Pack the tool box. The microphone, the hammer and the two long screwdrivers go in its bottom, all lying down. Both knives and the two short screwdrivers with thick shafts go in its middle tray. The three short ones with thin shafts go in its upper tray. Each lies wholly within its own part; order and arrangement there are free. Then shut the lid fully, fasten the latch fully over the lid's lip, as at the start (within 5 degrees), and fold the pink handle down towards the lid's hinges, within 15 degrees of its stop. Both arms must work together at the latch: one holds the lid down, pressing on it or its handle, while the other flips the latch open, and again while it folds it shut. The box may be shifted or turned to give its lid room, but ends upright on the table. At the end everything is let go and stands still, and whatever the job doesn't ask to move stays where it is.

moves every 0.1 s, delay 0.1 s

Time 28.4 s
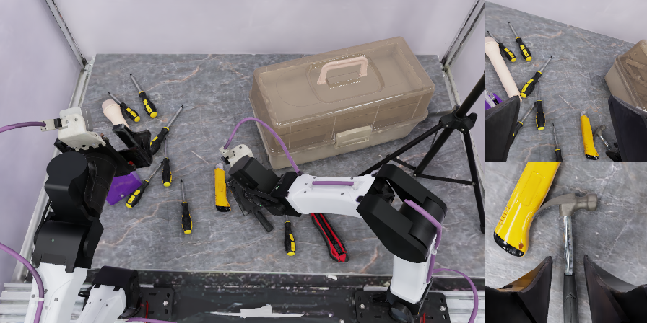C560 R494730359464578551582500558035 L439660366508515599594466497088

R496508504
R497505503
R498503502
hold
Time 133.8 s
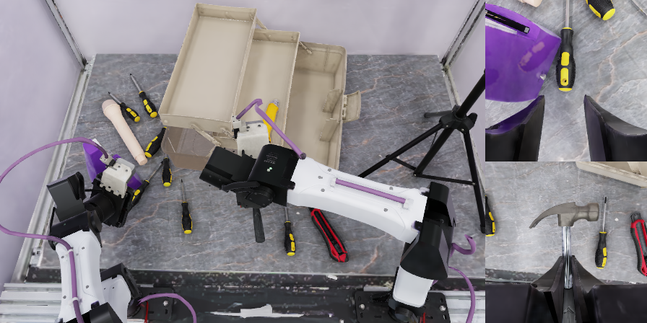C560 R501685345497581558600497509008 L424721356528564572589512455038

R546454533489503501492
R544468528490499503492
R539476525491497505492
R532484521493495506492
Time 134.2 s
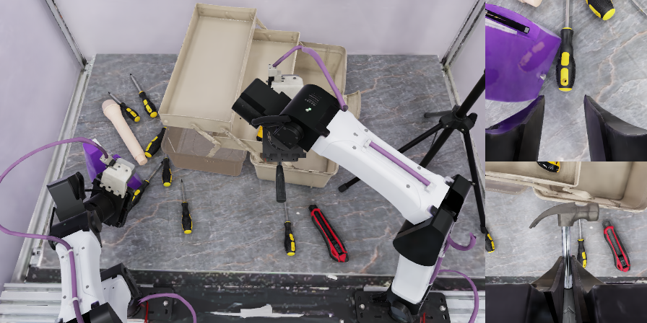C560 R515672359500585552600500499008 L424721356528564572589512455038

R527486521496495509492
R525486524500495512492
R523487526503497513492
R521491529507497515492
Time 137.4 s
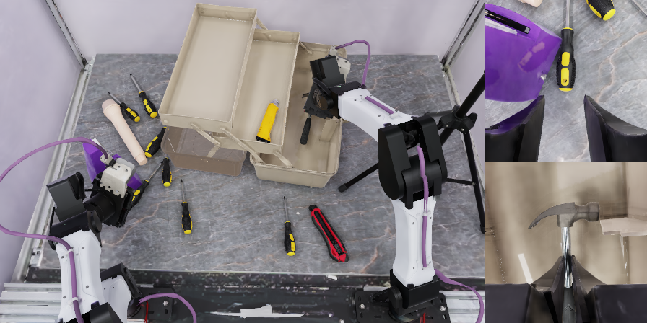C560 R542722423499576565594523475009 L423721356527564572589512455038

R485501518509502504492
R487494516509502504492
R488491515509502504492
R488489514509502504492
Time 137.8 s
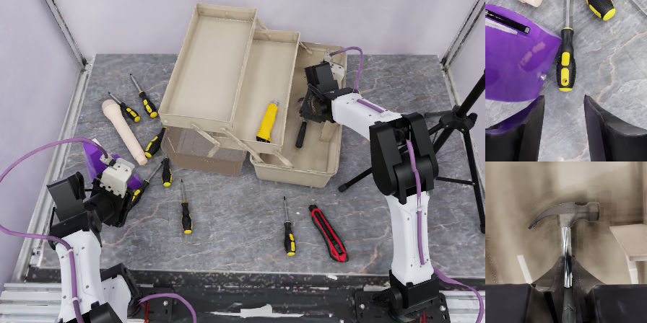C560 R540729424499576565594523475009 L423721356527564572589512455038

R488491514509502503492
R487493513508502503492
R487495513508502503492
R487497513508501503492
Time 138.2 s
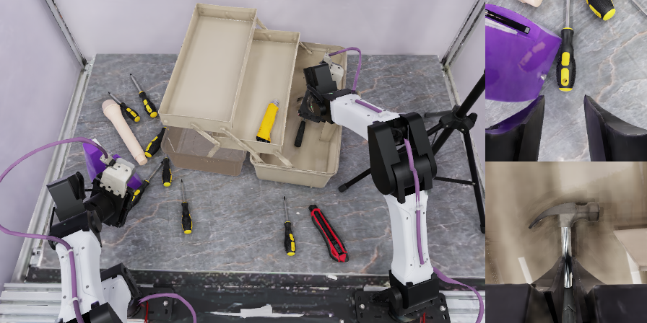C560 R540729425499575566594524475009 L423721356527564572589512455038

R487497512507501503492
R488497511506501503492
R489497509506501503492
R490497508505501503492
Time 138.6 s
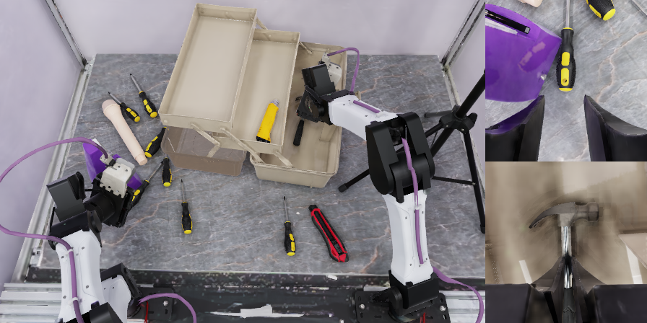C560 R539730427499574568594524475009 L423721356527564572589512455038

R490497508505501503492
R490497508505501503492
R490497507505501503492
R491497506504501503492
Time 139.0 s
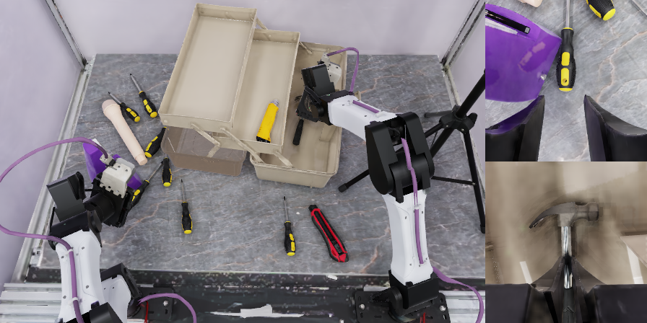C560 R538730427499573569594525475009 L423721356527564572589512455038

R493497504503501503492
R496497502
R498497500
R499498499
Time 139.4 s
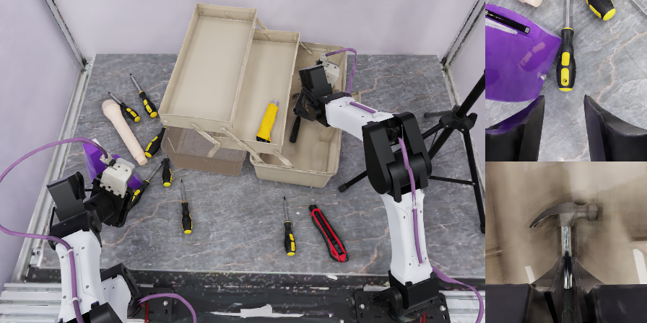C560 R537730429498570571593527475009 L423721356527564572589512455038

R500498498
R500498498
R500498498
R500498498
R500498498
R500498498
R501498498
R501498498
R501498499 L502508502503502506500
R501499499 L504516504506504512500
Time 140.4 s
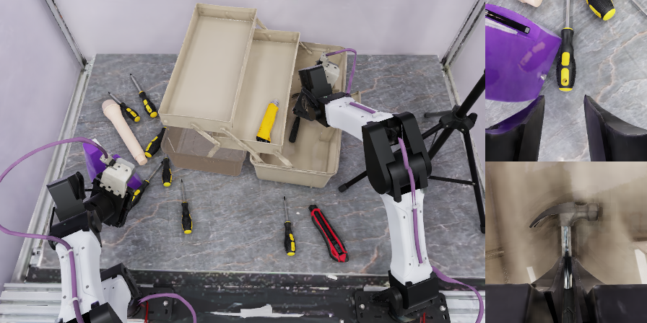C560 R537730429498570571593528475009 L423721356527564572588513455038

R501499499 L505523507507505514500
R501498499 L503529507506503513500
R501499499 L497521507505500510500
R501498499 L494517510505499507500
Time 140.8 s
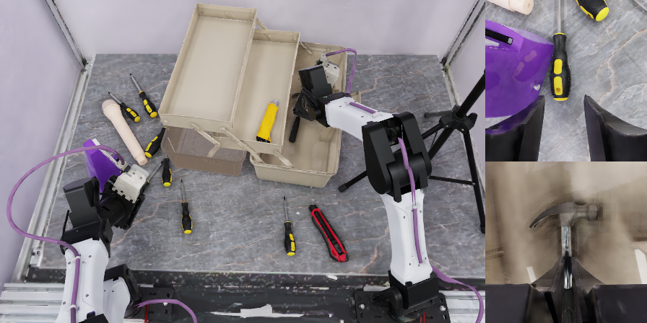C560 R537730429498570571593528475009 L426725358526562574583524450038

R501499499 L494515509504498504500
R501499499 L497517508502499503500
R501499499 L499513505
R501499499 L500512503
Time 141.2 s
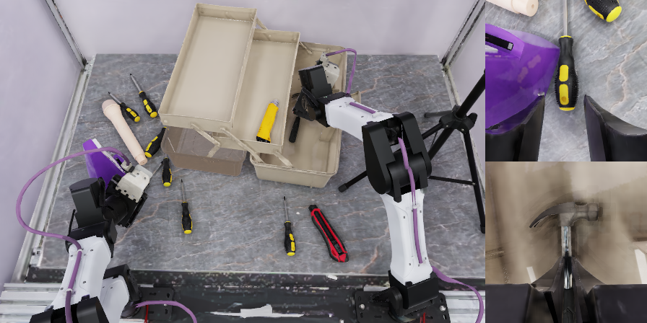C560 R537729429498570571593528475009 L425729361523562575583528451038

R501499499 L499511503
R501499499 L500513502
L501516501
L501515500
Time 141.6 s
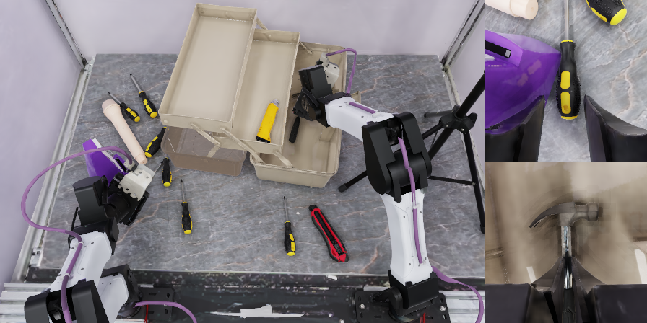C560 R537729429498570571593528475009 L425731363523562575582530451038

L500511499
L500509497
L501507496
L501508495
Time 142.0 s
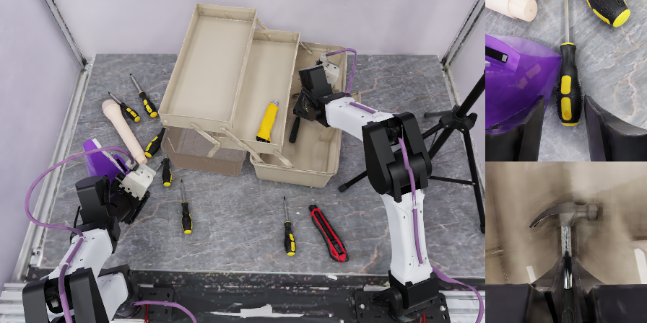C560 R537729429498570571593528475009 L425732364522561576581531451038

L501509494
L501508494
L501505496
L500502499
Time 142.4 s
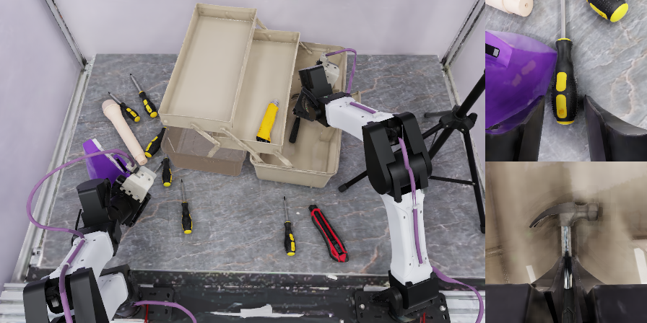C560 R536729429498571571593528475009 L425734363522561576582530452038

L500502499
L500502498
L500501498
L501502498
